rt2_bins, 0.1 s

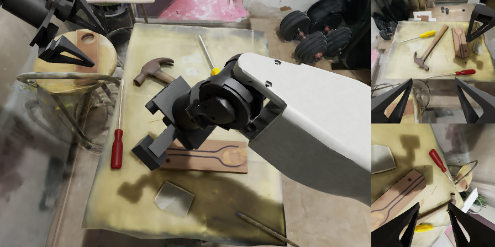R 449 54 119, 25 43 -87, 58 65 49, 59. L 598 203 169, -6 -67 -74, -100 8 0, 89. Camera 251 24 513, 44 -1 -90, -2 -100 0

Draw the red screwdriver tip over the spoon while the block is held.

0 126 135 125 119 128 140 85 128 128 128 128 128 128 2
